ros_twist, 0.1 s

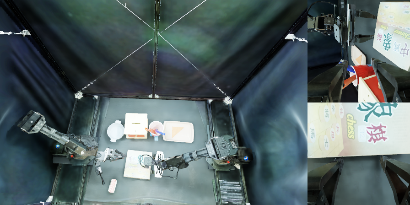R -81 -13 24, 3 45 -89, 100 -7 0, 61. L -56 161 176, -9 -91 -40, -7 40 -91, 40. Camera -209 -6 1229, 44 0 -90, 3 -100 2

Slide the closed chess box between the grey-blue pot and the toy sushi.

right_twist: {linear: {x: -0.010, y: 0.053, z: 0.004}, angular: {x: 0.01, y: -0.02, z: -0.19}}
right_gripper: {position: 0.061}
left_twist: {linear: {x: 0.022, y: -0.022, z: 0.142}, angular: {x: -0.42, y: 0.24, z: 0.05}}
left_gripper: {position: 0.039}
